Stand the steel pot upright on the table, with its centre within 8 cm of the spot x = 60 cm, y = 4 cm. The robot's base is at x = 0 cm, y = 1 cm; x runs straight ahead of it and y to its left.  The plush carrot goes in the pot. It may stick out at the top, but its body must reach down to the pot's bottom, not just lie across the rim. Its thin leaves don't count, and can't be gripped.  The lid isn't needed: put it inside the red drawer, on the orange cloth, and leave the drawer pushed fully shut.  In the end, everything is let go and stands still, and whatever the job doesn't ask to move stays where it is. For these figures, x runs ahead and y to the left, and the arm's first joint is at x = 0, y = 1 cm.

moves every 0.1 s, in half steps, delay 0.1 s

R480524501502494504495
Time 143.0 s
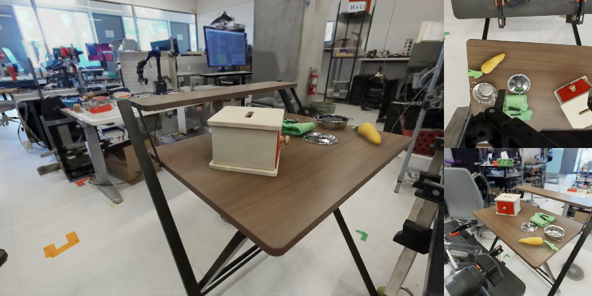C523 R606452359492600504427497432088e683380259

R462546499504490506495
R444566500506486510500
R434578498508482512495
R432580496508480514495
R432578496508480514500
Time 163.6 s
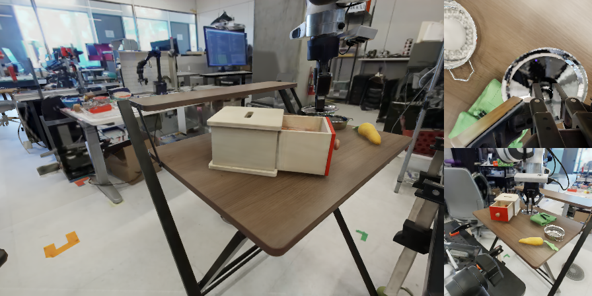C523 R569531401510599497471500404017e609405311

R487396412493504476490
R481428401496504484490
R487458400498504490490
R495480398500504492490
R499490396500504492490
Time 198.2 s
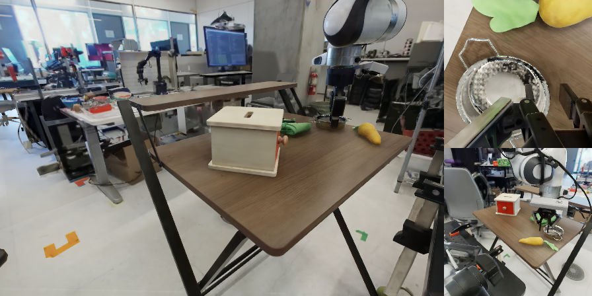C523 R589552418503600498464499407034e619413331

R488508506504500508500
R486504506504500508500
R486504506504500508500
R486504506504500508465
R492504504502498506465
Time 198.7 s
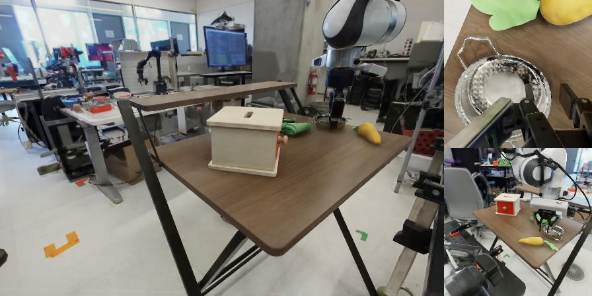C523 R589553418502600499463500407033e619414332

R496502502502498504468
R500500500502498502477
R500500500500500500487
R502500496500500500491
R502500494498500500491
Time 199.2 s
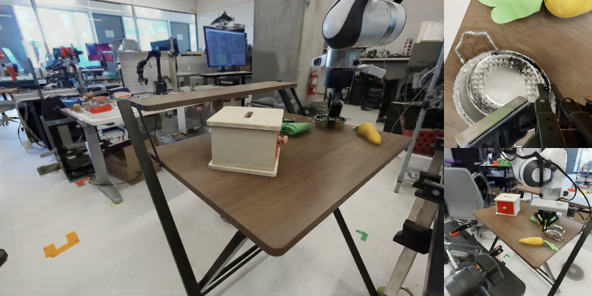C523 R588553419500600500464500407009e619414332

R502500494498500500491
R502500494
R502500494
R502500494
R502500494
R502500494
R502500494
R502500494
R502500494
R502500494
R502500494
R502500494
R502500494
R502456496
R500412496
R485388470500504500491
R472376447502510498491
R466404421502514496491
R461438405502518494491
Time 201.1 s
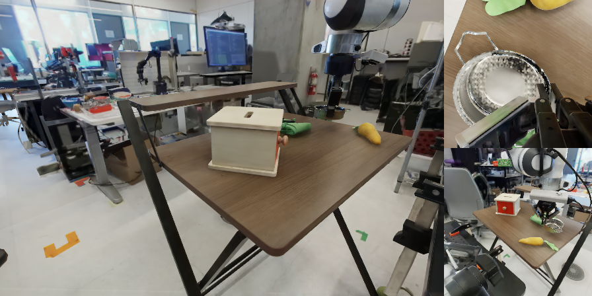C523 R584542416497600499462498407009e621408328

R467468405502518494491
R471484411504518492491
R474486421506520494491
R472484427508520494491
R468482429508520496491
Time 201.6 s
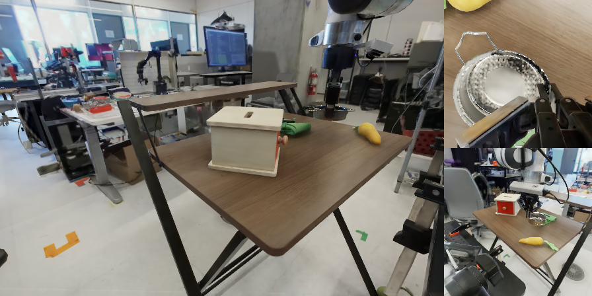C523 R574539397498600496454495411009e619401318

R466480429510520496491
R466480431510520496491
R466482429510520498491
R464484429510520498491
R464486433510520498491
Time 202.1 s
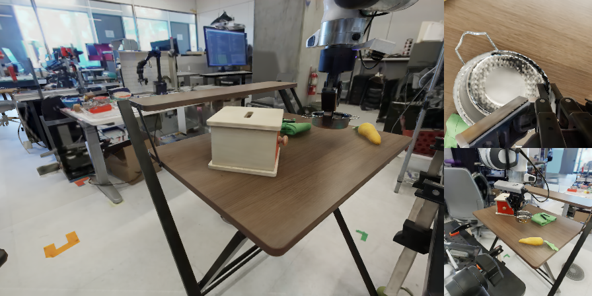C523 R566540381499600496445496416009e617398311

R472506449510518498491
R481520469510514498491
R490524488510510500491
R494532504508508500491
R494532512508506500491
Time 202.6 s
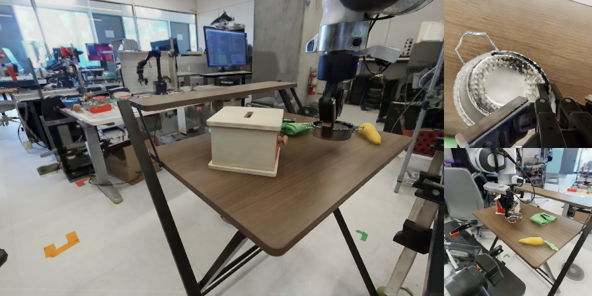C523 R562543370500600497440497420009e615397307

R493532516508506502491
R491528518508506502491
R489522518506506502491
R489514520506506502491
R485510520506504502491
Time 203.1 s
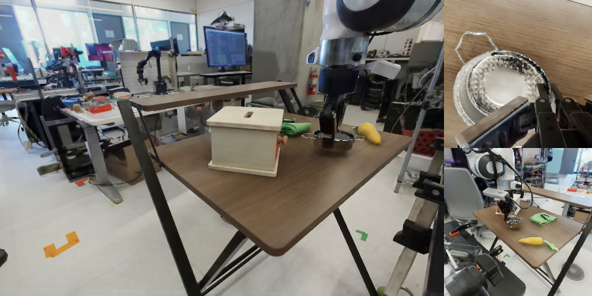C523 R563550369501600497440499420009e612400308

R483510523506504504491
R483514523506504504491
R483514523506504504491
R483510525506504502491
R483504525506502502491
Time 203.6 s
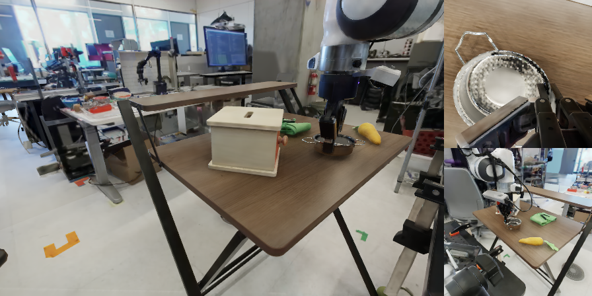C523 R563552369501600497439498421009e611401309

R481500525506502502491
R483500523506502502491
R483500523506502502491
R487500520506502502491
R490500514
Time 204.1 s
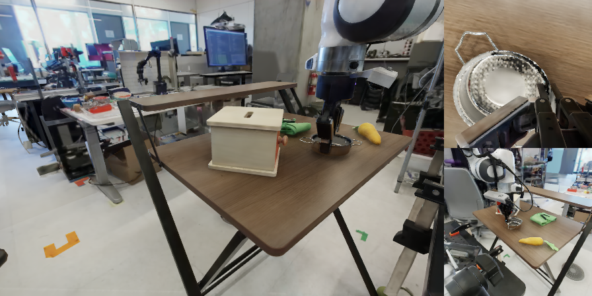C523 R562552370500600499439499421009e611402309

R496500508
R500498504
hold
R504498500
R504498500
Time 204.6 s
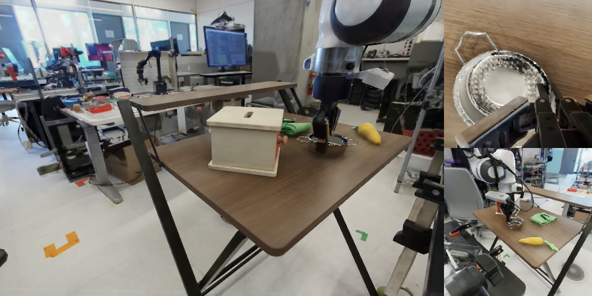C523 R560553372500600500438500421009e610403309

R504498500
R504498500
R504498500
hold
hold
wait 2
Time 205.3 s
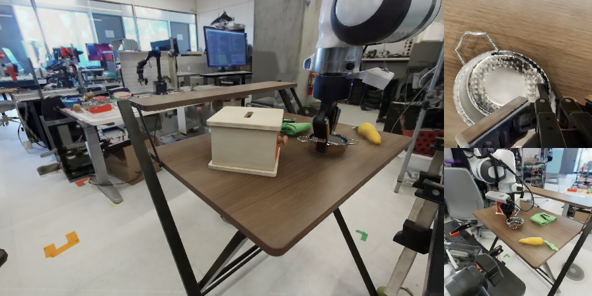C523 R561553372500600500438500421009e610403309

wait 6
R502498498498500500525
R500498498498500500525
R500498498500500500524
R500498498500500500516
R500498498500500500507
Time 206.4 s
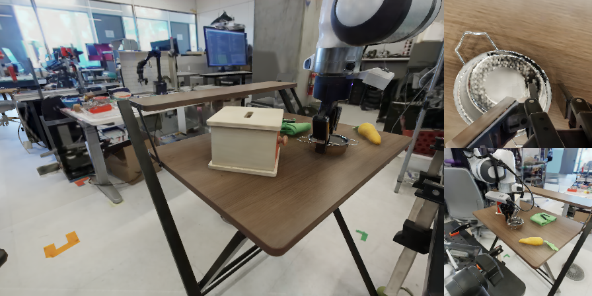C523 R561553372500600500438500421030e610403309

hold
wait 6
R500460500
R500422502
R512398506498506500500
R526388507496512500500
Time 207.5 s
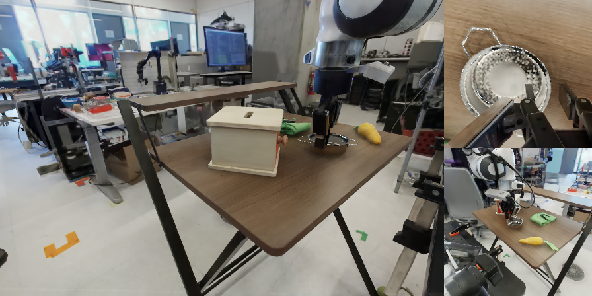C523 R561550373500600502438502421033e611401308

R549412516494528500505
R565442524496540500505
R577470532496548500508
R581488535496550498500
R579494540496552498508
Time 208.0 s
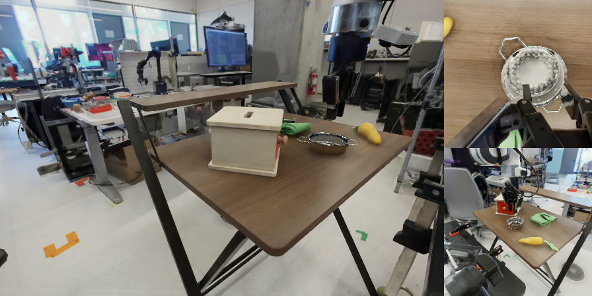C523 R568534378499600502425501434039e621392305

R575494542496552500500
R573492544496554502507
R573490544494554504500
R571490546494556504508
R571488546494556504500
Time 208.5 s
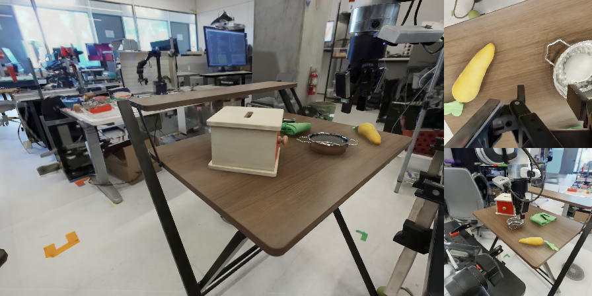C523 R586533388502600502406503465051e624391307

R569488546496556504508
R567490544496554506500
R543492531496538506500
R539494527494534504500
R533494525494532504500
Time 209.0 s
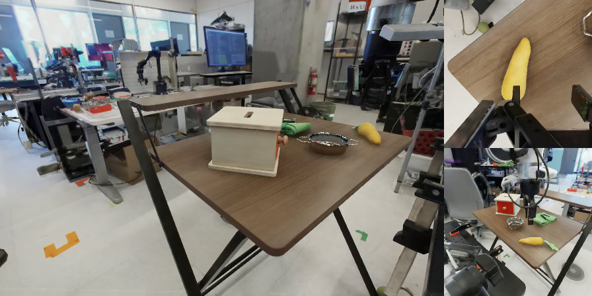C523 R601532397502600502400502496060e627391310

R531494525496532504500
R521494525496526504500
R513504522496520504506
R507512518496516504506
R503516518496514504505
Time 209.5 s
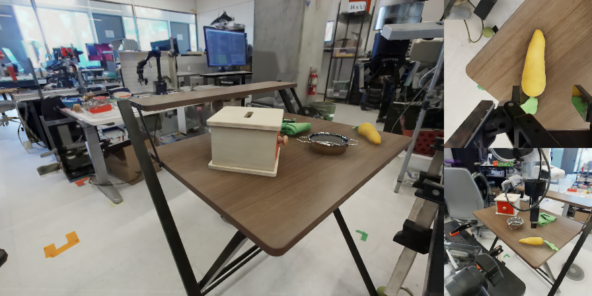C523 R607531400502600502401501512063e628391311

R503520518496512504500
R503524518496510502500
R501526520498508502500
R499526522498508502500
R495524522498508502500
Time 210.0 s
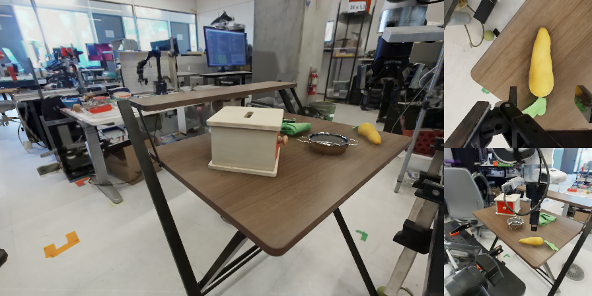C523 R610533400501600501402501518066e628391312

R493518522
R489516522
R487512522
R485512520
R485512520
R485512520
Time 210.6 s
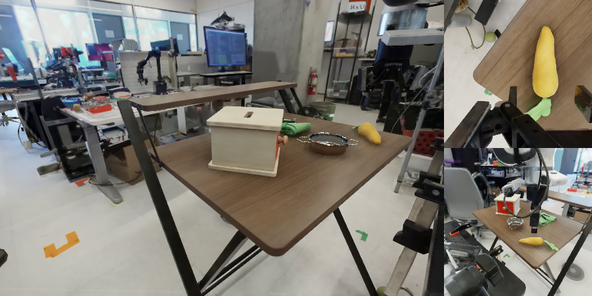C523 R611534400501600500402501521066e627392313

R489510518
R494508512
R498506506
hold
R500498496
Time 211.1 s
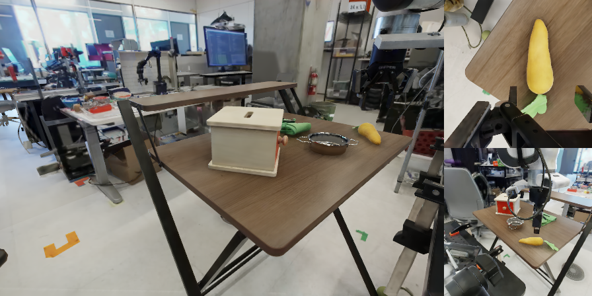C523 R609536403501600501403500522066e626394315

R500496496
R500494496
R500494496
R502496496
R502496496
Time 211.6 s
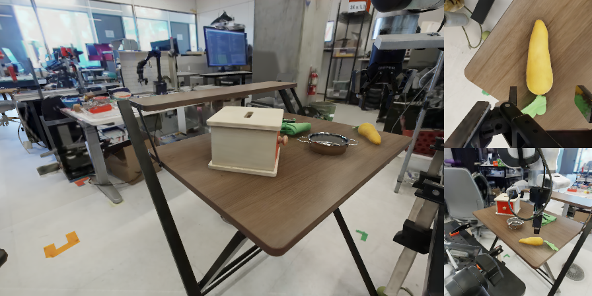C523 R609536403500600500402500521066e625395316

R502496496
R500496496
R500496496
R500496496
R502496496
R502498496
R504500496
R504500496
hold
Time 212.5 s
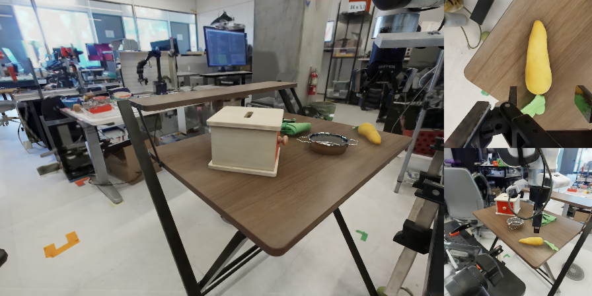C523 R609535403500600500402500521066e626394315

hold
hold
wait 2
R498530502502498500500
R496560502
R494570504502496500500
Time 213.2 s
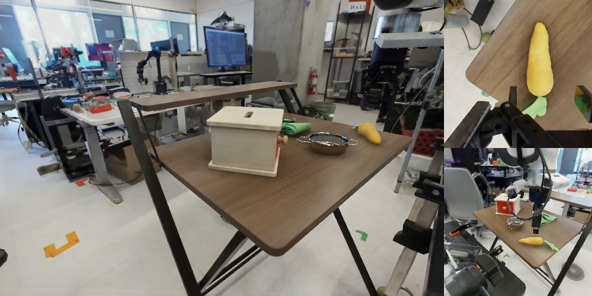C523 R609536402499600499402500521066e626394316

R496582510
R499588516
R497578520
R495566522
R493552524
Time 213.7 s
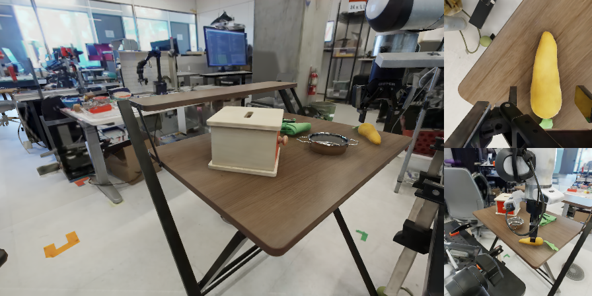C523 R609547400499600498402500520066e623399320

R493540524
R493530524
R493524522
R493520522
R493520520
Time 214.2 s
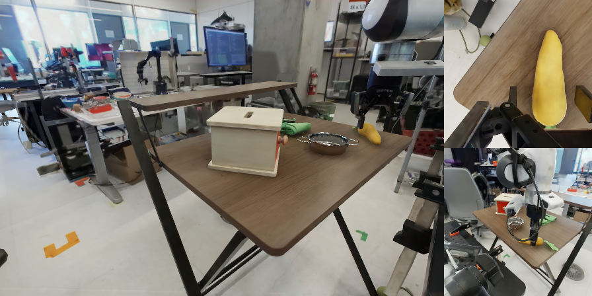C523 R609550401500600499402500519066e621402322

R495518516504500500460
R496516512502500498460
R498508506500500498460
R498502504500500500460
R498498500500502500460
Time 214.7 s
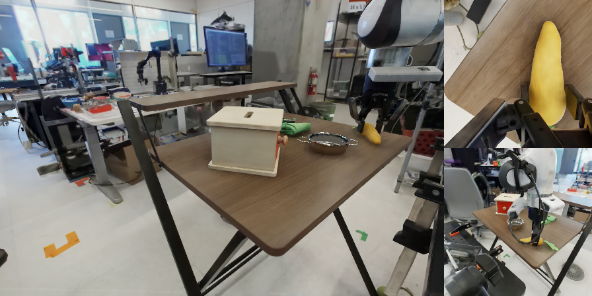C523 R609553403500600500402500519039e620404324

R500496498500502500465
R500496496500502500470
R500496496500502500470
R500496496500502500470
R500496496
R500496496
R500496496
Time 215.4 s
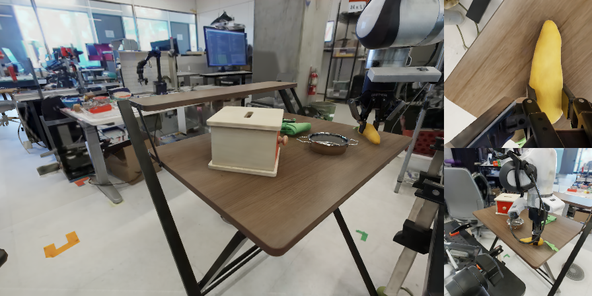C523 R609553403500600500402500519030e620404324

R500496496
R500452496
R500408496
R486376488502498500490
R469360471502498500490
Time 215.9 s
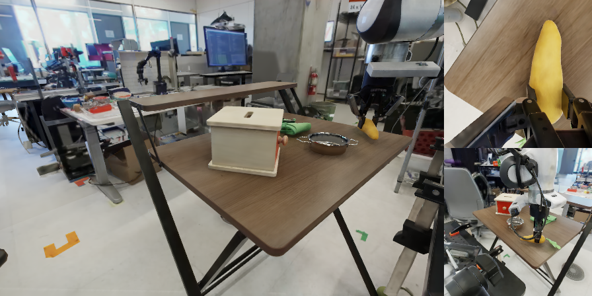C523 R608548406500600503402500521030e620402321

R447392454510498498490
R432428444516498496490
R430462440520498491490
R430484448526498489490
R431494458528498489490
